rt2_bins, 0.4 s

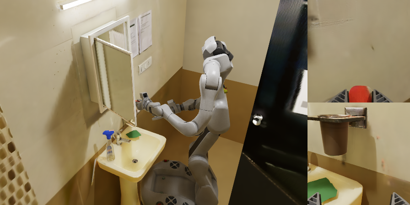R 397 -240 96, 93 25 -25, 26 -96 0, 85. L 515 -142 293, 56 -74 -37, -80 -60 -1, 28. Camera 142 1563 1474, 11 -82 -56, -99 -14 0

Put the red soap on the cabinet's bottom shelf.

0 128 128 128 128 128 128 72 123 157 163 122 122 144 255
